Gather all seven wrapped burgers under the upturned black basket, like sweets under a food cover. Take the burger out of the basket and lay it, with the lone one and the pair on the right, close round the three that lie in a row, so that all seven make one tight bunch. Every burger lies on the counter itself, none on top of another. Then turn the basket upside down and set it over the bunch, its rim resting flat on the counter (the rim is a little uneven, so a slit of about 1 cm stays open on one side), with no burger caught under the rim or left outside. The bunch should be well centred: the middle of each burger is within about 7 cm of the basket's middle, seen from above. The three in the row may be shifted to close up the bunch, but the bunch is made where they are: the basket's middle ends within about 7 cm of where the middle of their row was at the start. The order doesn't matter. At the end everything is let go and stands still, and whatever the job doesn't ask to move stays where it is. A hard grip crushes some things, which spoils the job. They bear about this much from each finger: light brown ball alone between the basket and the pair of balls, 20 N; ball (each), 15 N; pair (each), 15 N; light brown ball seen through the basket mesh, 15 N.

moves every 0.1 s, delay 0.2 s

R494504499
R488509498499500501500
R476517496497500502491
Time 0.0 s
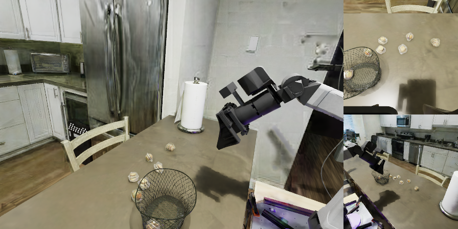C520 R542571375440569540553497585074

R466527493495499501491
R472528494495500499500
R468535495494500498496
R466537495494500499491
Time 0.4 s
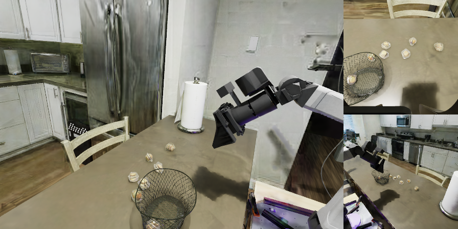C520 R535572374437567539552500585067

R466535494495500499500
R466536493494500499494
R469533493495500499492
R472531494495501499500
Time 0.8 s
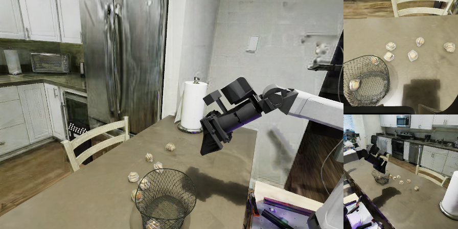C520 R527578373436568536552503586055

R476530494495500499500
R480528495496500498500
R484527495496500498500
R486526494496500497500
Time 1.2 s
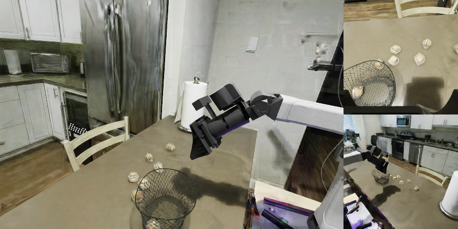C520 R519582372434567534552507585050

R487526494496500497500
R488527494496500496500
R489527494497500496500
R489527493497499496500
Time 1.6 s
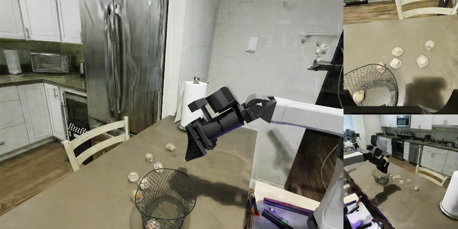C520 R516583372433566534552509585050

R492525493497499496500
R494524495497499495500
R497524495497500495500
R497524495497500495500
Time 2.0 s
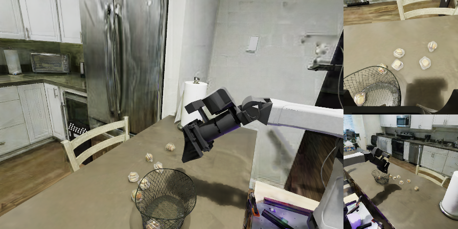C520 R514584371432566533551510585050

R498523495497500495500
R498523495497499495500
R499520496497499495500
R499513497498500497500
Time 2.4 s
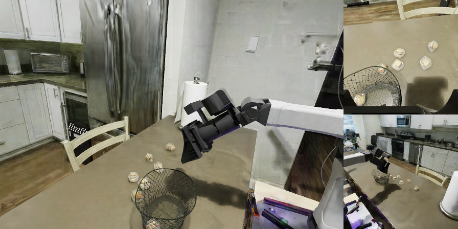C520 R513587371433567533552510585050

R500504498
hold
R500498500
R501498501
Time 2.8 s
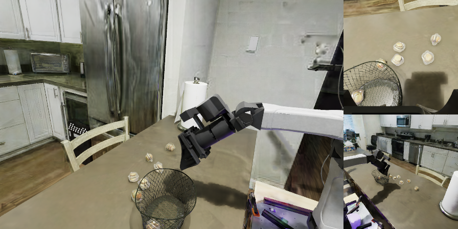C520 R513591370435570531552510585050

R501498501
R501498501
R501498501
R500498501
R500498501
R500498501
R501498501
R498507501500500498493
R494515502499500496493
R492522503498500494495
R490528503498500493500
R490526503498500493500
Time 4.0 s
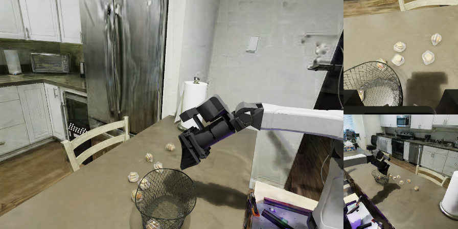C520 R513593370436571531552510585042

R491516502499500496500
R492510502499500497500
R492507502
R491507502500500498500
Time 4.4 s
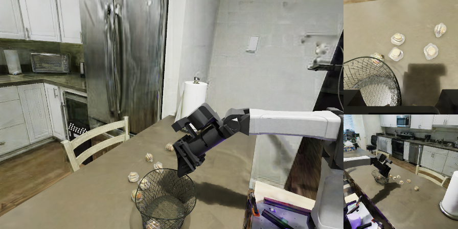C520 R512600371441575529553508585038

R491505502
R491504502
R491503502500500499500
R491501502
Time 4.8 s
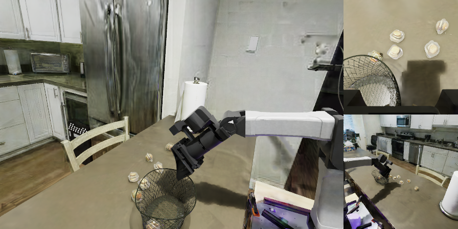C520 R511603371443577528553508585038

R491502502
R492501502
R492499501
R493499501500500500478
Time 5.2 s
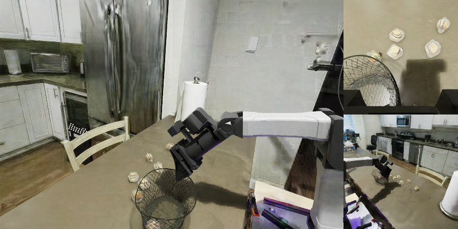C520 R511604371444578528553508584038

R493499501500500500478
R493498502500500500481
R493499501
R495501501500500500487
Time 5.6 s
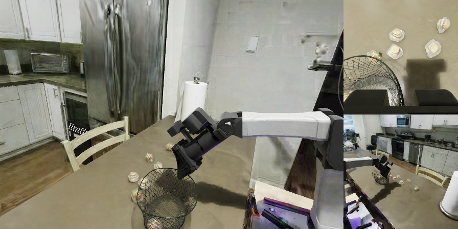C520 R510604371444578528553508584013

R499502500500500499495
hold
hold
R501502499
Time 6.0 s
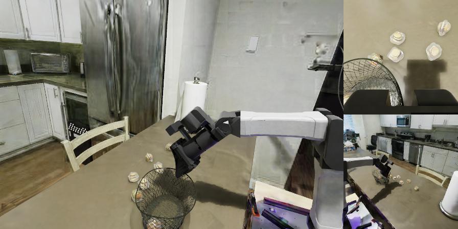C520 R509604372443577528553508584005

R502502499
R502502499
R502502499
R502502500
R502502500
R502502500
R502502500
R502502500
R502502500
R502502500
R502496500
R502490500
R502480500
R502470499
R506465489500505501496
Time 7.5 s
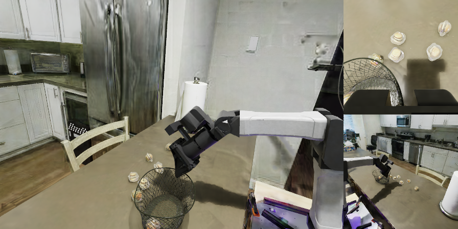C520 R508603371444578528553508584004

R511465479500510501497
R517476466499515501497
R521479459498520502497
R519477470498518505497
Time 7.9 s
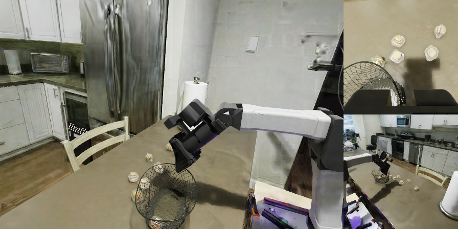C520 R509598367449580532558504582003

R523479472498521506497
R524482473499524506497
R521484479499521506497
R519490475499519506497
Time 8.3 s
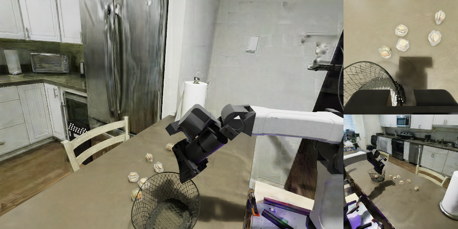C520 R512596356454580539568504573003

R519495476498520506497
R517493486498517506497
R513499493498512507497
R511505499498509506497
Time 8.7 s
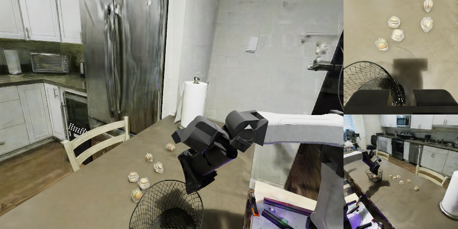C520 R515598346461579547580503560003

R508504502499506506497
R501502502500504507497
R497503503501502507497
R498504503501502506497
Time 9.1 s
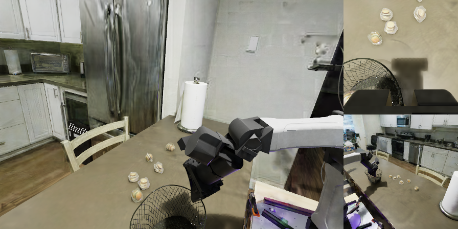C520 R518602346464580548583504556004

R499504503500502505497
R500502502500501504496
R501502501499501503496
R502501501499500503514
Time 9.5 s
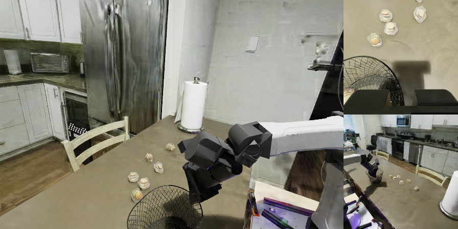C520 R517604346463579549584506555004

R503501501499500503508
R502499501499500502523
R499491501499500504510
R498485501499500505517
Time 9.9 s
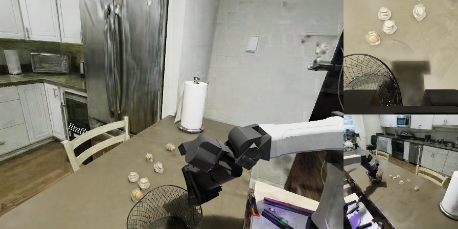C520 R518606346464579549584504554018

R498481501499501505506
R498481501499501505505
R498482501499500505500
R499486501499500504500
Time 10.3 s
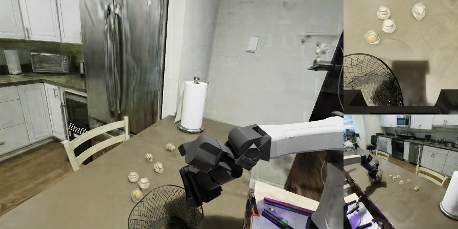C520 R518605346464579549584505554036

R501488501499500503500
R501488501499500503500
R500488501499500503500
R500488500499500504500
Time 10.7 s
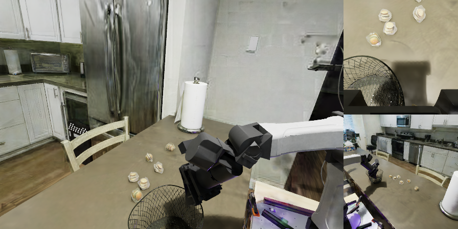C520 R518604346463579550584505554036

R500489500499500503500
R501491501499500503500
R501493500
R500496500
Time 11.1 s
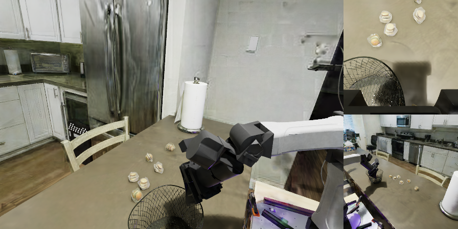C520 R517602346462578550584507554036

hold
R499502499
R499503499
R499502499
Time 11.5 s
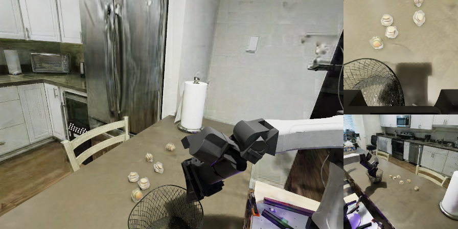C520 R518601346460577549584508554036

R499502499
R499502499
R499502500
hold
hold
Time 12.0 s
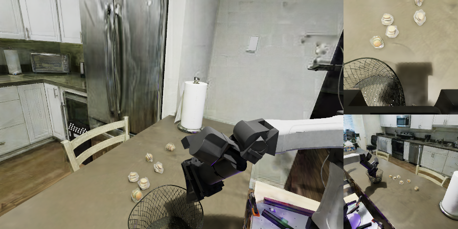C520 R518601346460578549583509555036

hold
R500495500500500502506
R501489499500500504506
R501476498500499508510
R501463496500499513506
R497459493501491514508
R492461491502485514500
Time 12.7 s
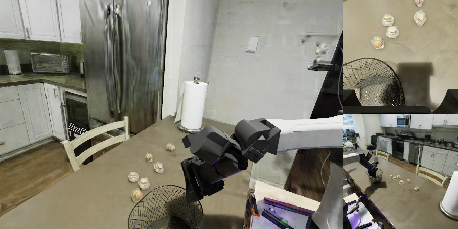C520 R518598346457576549583512555048

R486473488503478510500
R482485487504475507500
R481494487505473504500
R482498487505472503500
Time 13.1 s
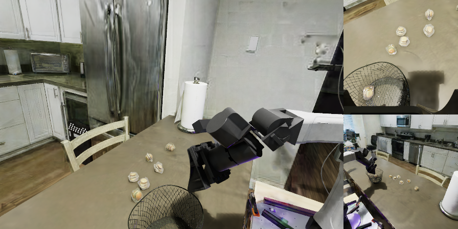C520 R517588343444571543574519565051

R483501489506472502500
R484503490506472502500
R484504489506471502500
R484507489506471501500
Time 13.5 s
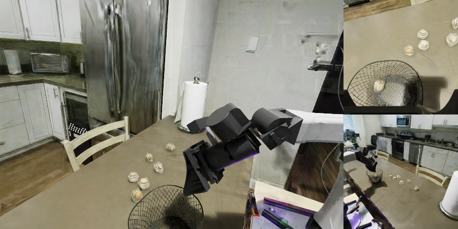C520 R513586339433568530555517582051

R484509489506471500500
R483511489506471500500
R481511488506471500500
R480508488506471501500
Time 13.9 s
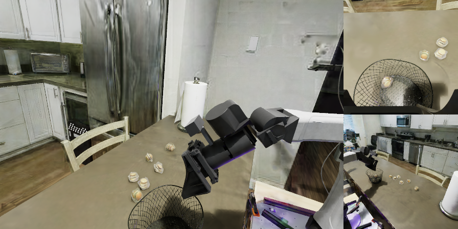C520 R511587335427567512528513595051

R479503488506471502500
R479500489506472503500
R481501489506472503500
R484505490506473501500
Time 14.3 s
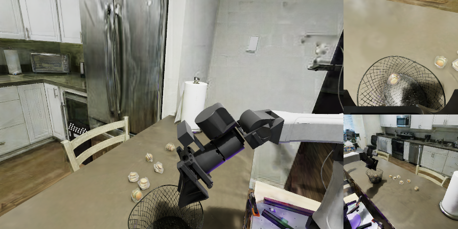C520 R508588332426567495501509600051

R489508493505479500500
R493510494504482498500
R496512494504483497500
R495511494504483496500
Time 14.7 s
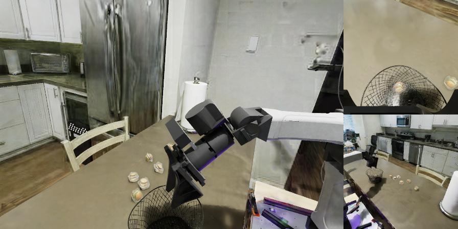C520 R504587329426565483481505598051

R497512495503486496500
R498514496503487496500
R499514497503487495500
R499513498503490496500
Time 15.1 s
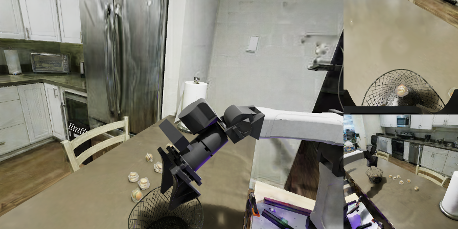C520 R502587327428565474467501594051

R500512499502494496500
R503513500501497495500
R502512501501498495500
R501512501501499496500
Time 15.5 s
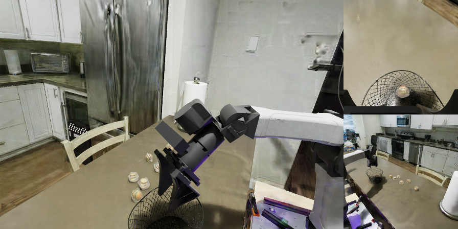C520 R502588327431565469459500591051

R501511502500499496500
R501510501500499496500
R501508501
R500504501
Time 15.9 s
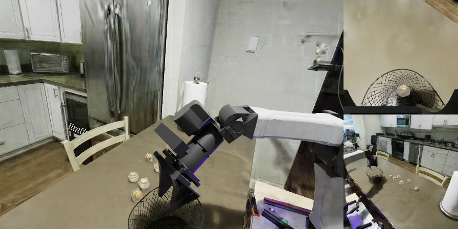C520 R502589327433567469458500591051

hold
R499497500
R499497500
R499498500
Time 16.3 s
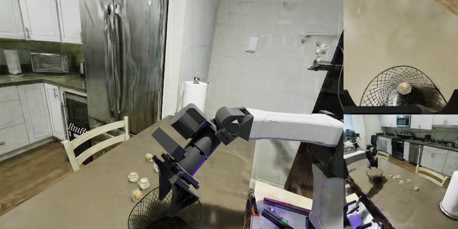C520 R503591327435569468457501590051

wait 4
R498507499500501501500
R495514498500501502500
R492523497
R489528496499501503500
R483532494499501506500
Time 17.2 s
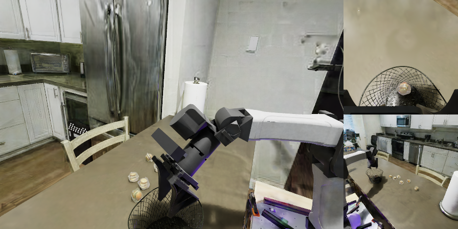C520 R502594327435569468457502590051

R479536493499501508500
R479531493499502508500
R478530492498502508500
R477528491498502508500
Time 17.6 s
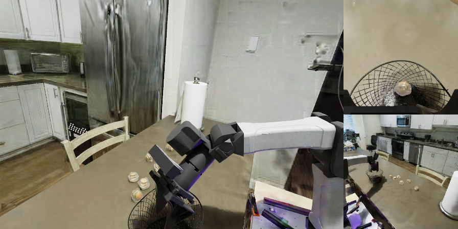C520 R501604327435569468457501590051

R480526490498501507500
R483525489498501505500
R486522488498501505500
R488519488498501505500
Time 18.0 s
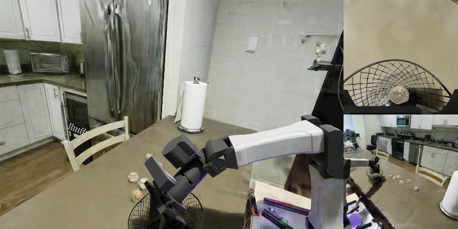C520 R496612327431565468458500591051

R491514489499501504500
R492514490499501503500
R493513490
R495516490
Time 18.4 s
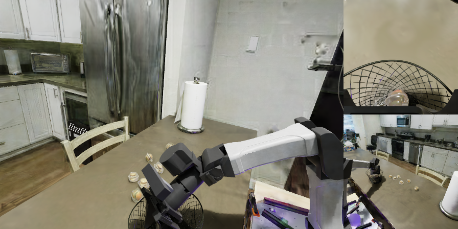C520 R493616326429563468458499591051

R497516491
R498517491
R497516491
R498515491
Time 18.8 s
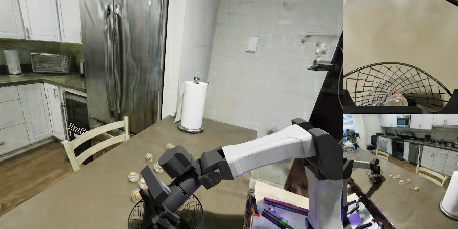C520 R492618326428562468458499591051

R498515491
R499514492
R500513492
R500512492
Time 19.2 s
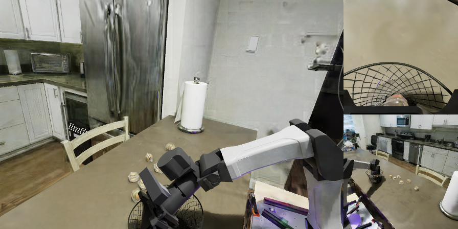C520 R491619325428561468458499591051

R500512492
R501512492
R501512492499501500495
R501511494499501500495
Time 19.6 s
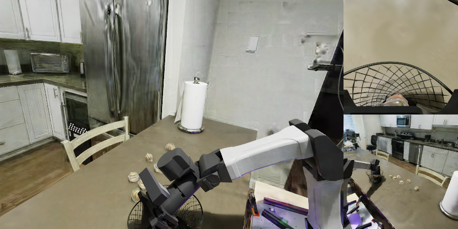C520 R491619325428561468458499591051

R499507498500502500495
R498501501500502501495
R498498502500501501495
R499498501500500501495
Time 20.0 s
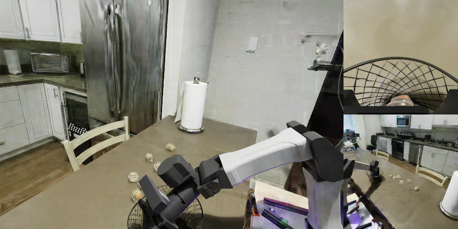C520 R491623323428562468459500591042

R500498500500500500495
R500499500500500500495
R500499500500500500495
R501499500500500500507
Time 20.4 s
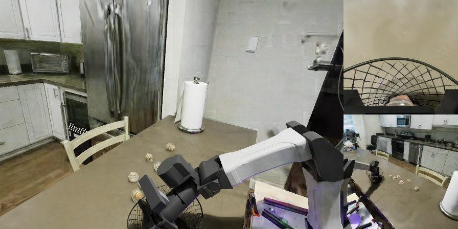C520 R491623323428561468459500591040

R501493500500500502500
R501487501500500503500
R502475501500500506500
R503463501500500509500
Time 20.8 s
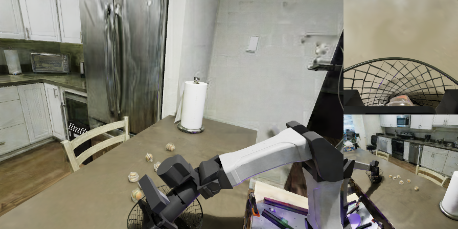C520 R491623323428561468459500591040

R504449502500500512500
R503436503501500515500
R502429503501500517500
R503430504501500517500
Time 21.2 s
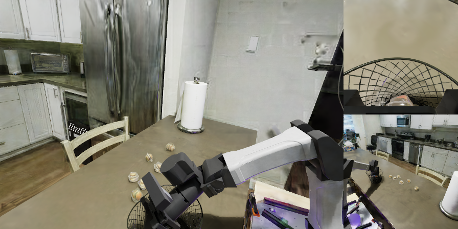C520 R492616323425558468459498591040

R503434504501500516500
R504436505500500516500
R502435509500501515500
R500431513500503516500
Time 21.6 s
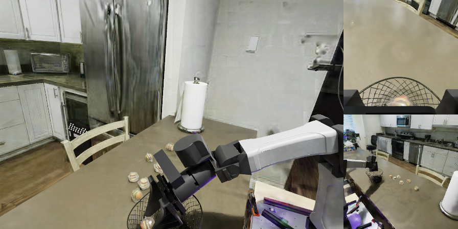C520 R492602323419549468460492591040

R493444525500507511500
R488457538499513506500
R487471544499515502500
R487489547498517496500
